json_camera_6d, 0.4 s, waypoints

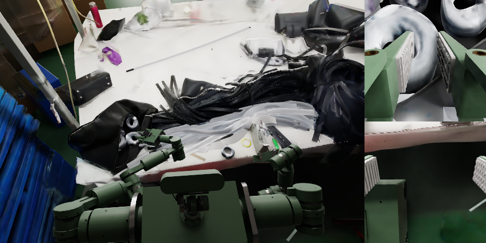R 443 209 1212, -2 27 96, 100 -4 4, 85. L -280 85 1397, -72 -5 69, 48 -75 45, 23. Camera 1277, -1 -54 -84
{"right": {"position": [0.443, 0.209, 1.212], "rotation": [-0.048, -0.963, 0.267, 0.999, -0.040, 0.037], "gripper": 0.085}, "left": {"position": [-0.280, 0.085, 1.397], "rotation": [-0.501, -0.654, -0.566, 0.479, -0.755, 0.448], "gripper": 0.023}}

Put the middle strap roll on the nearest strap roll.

{"right": {"position": [0.443, 0.209, 1.212], "rotation": [-0.048, -0.963, 0.267, 0.999, -0.040, 0.037], "gripper": 0.085}, "left": {"position": [-0.267, 0.056, 1.367], "rotation": [-0.498, -0.675, -0.544, 0.502, -0.737, 0.453], "gripper": 0.000}}
